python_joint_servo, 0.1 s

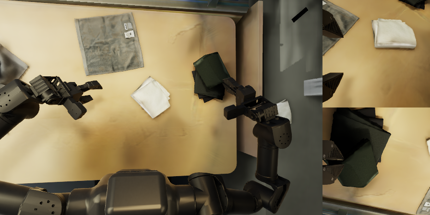R joints 37 -59 -46 -117 16 -14 70, 423 -442 177, 54 17 -83, 78 26 56, 9. L joints -72 77 -76 -122 4 -7 -62, 375 165 152, 13 -49 -86, -62 64 -46, 69. Camera 299 2 1062, 1 -14 -99, -1 -99 14
right.servo_j([0.639, -1.026, -0.800, -2.034, 0.276, -0.245, 1.222])
right.gripper.move(0.009)
left.servo_j([-1.258, 1.340, -1.329, -2.127, 0.072, -0.127, -1.081])
left.gripper.move(0.069)

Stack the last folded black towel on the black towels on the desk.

right.servo_j([0.710, -0.960, -0.837, -2.018, 0.309, -0.315, 1.259])
right.gripper.move(0.000)
left.gripper.move(0.070)
